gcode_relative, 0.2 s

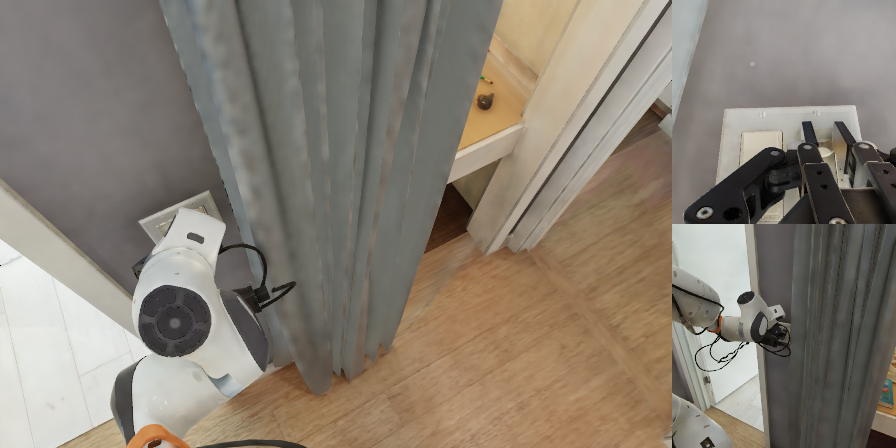R 547 118 1153, 68 7 -73, -11 99 0, 18. Camera 138 -7 1857, 44 -17 -88, -35 -94 0

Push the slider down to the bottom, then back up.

G91 G1 X-0.7 Y0.2 Z22.3 A0.0 B0.0 C0.0 S0.4
